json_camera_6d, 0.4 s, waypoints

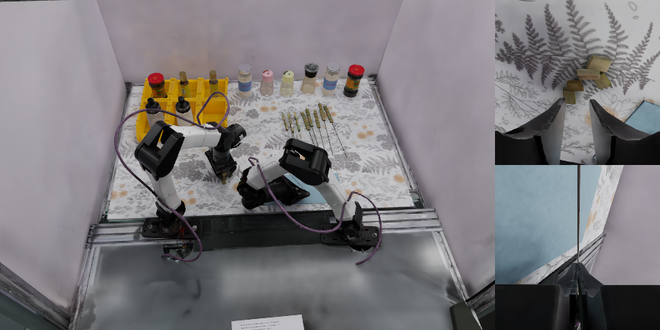R 205 98 1319, 75 -13 65, 35 -75 -56, 1. L -87 38 1383, -10 38 92, 89 -38 26, 25. Camera 1155, 0 -61 -79
{"right": {"position": [0.205, 0.098, 1.319], "rotation": [-0.559, -0.649, 0.515, 0.352, -0.749, -0.561], "gripper": 0.001}, "left": {"position": [-0.087, 0.038, 1.383], "rotation": [-0.446, -0.842, 0.304, 0.889, -0.379, 0.257], "gripper": 0.025}}

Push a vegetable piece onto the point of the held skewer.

{"right": {"position": [0.206, 0.098, 1.319], "rotation": [-0.562, -0.649, 0.512, 0.351, -0.748, -0.563], "gripper": 0.000}, "left": {"position": [-0.093, 0.053, 1.392], "rotation": [-0.448, -0.838, 0.312, 0.887, -0.374, 0.271], "gripper": 0.026}}
